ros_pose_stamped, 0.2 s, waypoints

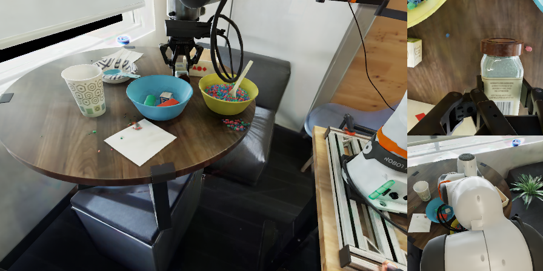R 633 -83 45, 1 1 -100, 81 59 1, 43. Camera 342 534 359, 22 -73 -65, -93 -36 9
pose: {position: {x: 0.6331, y: -0.0825, z: 0.0455}, orientation: {x: 0.453, y: 0.891, z: 0.005, w: 0.004}}
gripper: {position: 0.0427}

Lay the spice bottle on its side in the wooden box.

pose: {position: {x: 0.6290, y: -0.0838, z: 0.0854}, orientation: {x: 0.455, y: 0.890, z: 0.002, w: -0.005}}
gripper: {position: 0.0024}
